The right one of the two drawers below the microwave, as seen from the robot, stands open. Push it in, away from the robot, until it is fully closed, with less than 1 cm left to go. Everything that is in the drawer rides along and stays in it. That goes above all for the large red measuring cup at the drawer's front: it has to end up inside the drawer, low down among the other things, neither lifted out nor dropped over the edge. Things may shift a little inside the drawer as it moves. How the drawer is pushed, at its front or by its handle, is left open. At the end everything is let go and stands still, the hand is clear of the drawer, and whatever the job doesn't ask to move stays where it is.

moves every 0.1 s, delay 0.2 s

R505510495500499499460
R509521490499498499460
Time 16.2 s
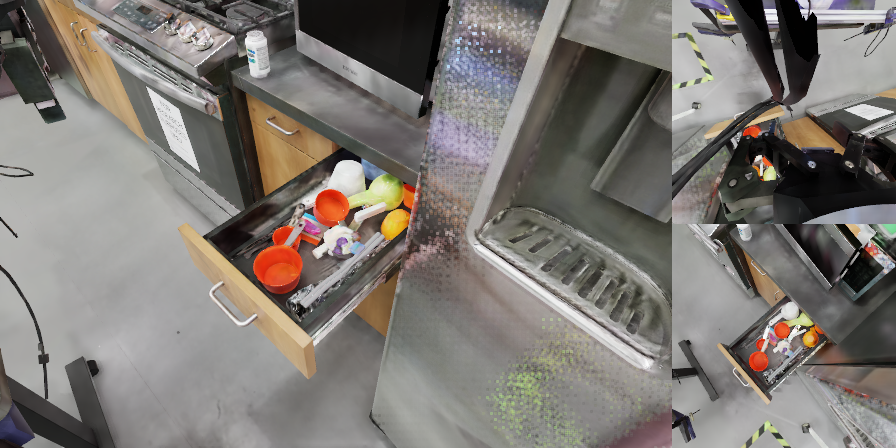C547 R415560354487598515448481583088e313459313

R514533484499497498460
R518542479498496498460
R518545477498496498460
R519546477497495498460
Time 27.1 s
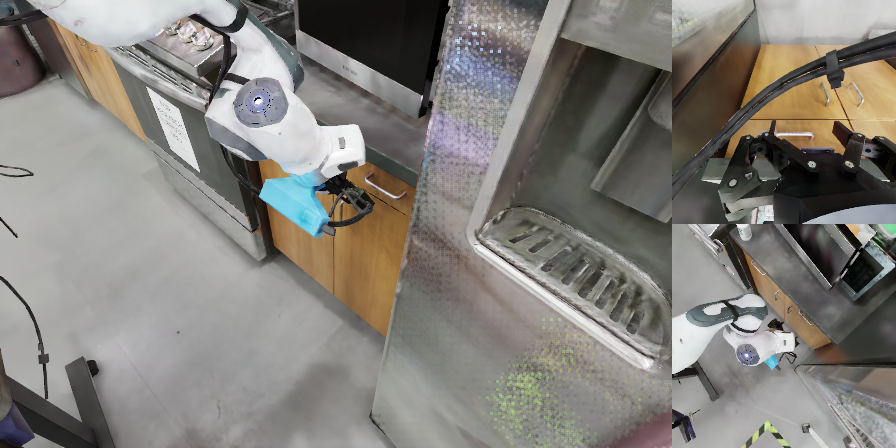C547 R507637393535585538427500569088e406508344

R504499502
R504500502
R504500501
R503500501
R503501501
R502502501
R501502501
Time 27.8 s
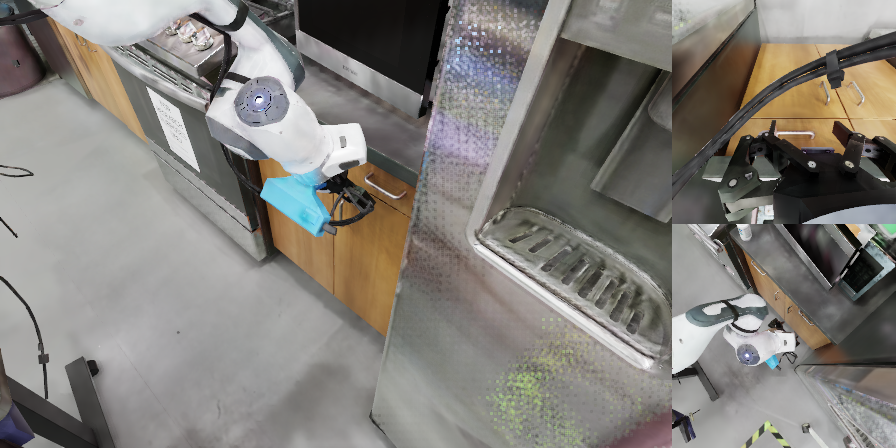C547 R507636393536585538427500569088e406508344

R501503501
R501503500
R501503500
R501502500
R501502500
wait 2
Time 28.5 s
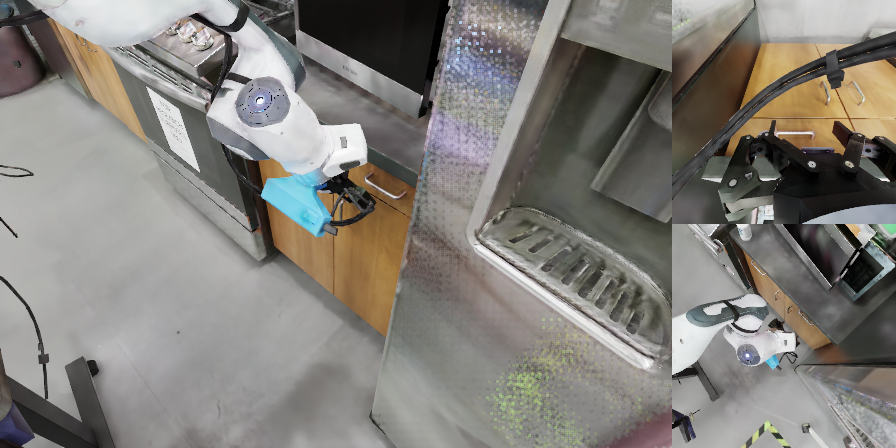C547 R508637393536585539427499569088e406508344

hold
hold
hold
hold
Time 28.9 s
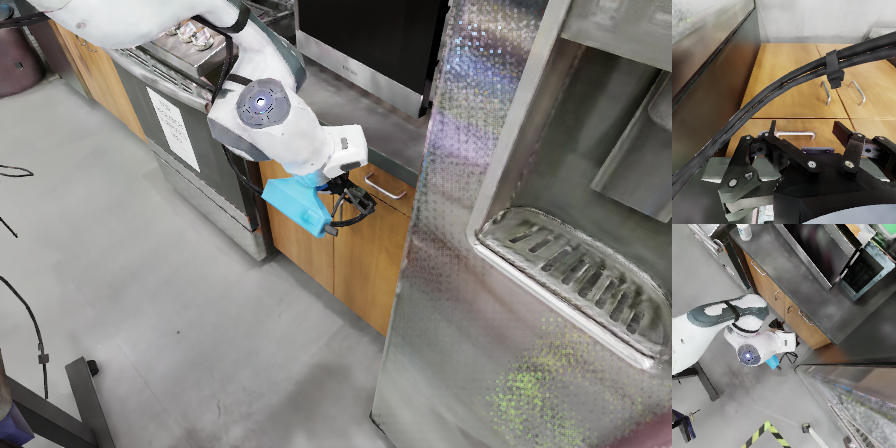C547 R508637393536585539427499569088e406508344

hold
hold
hold
hold
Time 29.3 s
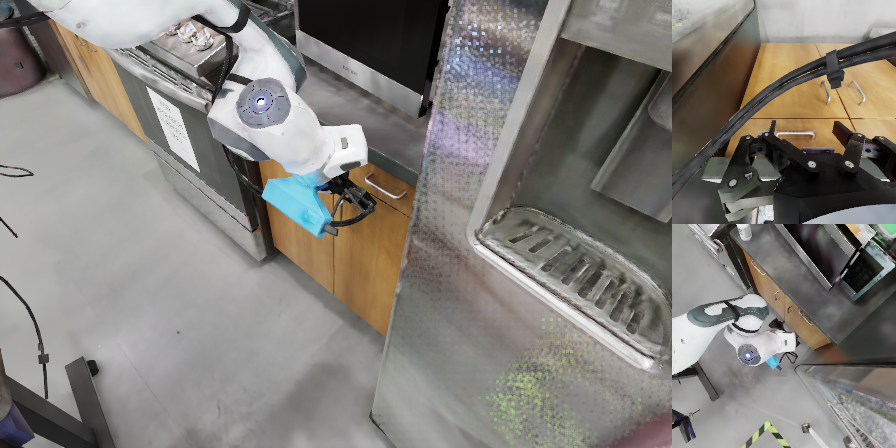C547 R508637393536585539427499569088e406508344

done
